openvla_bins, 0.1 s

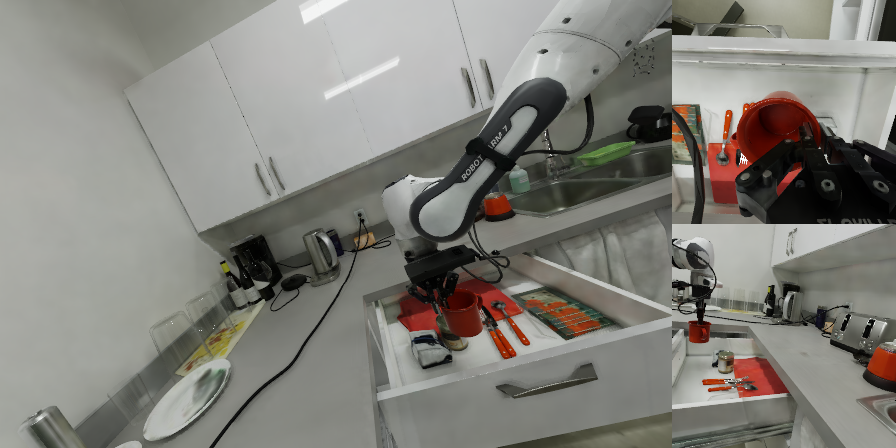R 267 215 525, 39 91 13, -92 37 12, 10. Camera 413, -38 -91 -14

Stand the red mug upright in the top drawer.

136 147 131 128 128 128 0
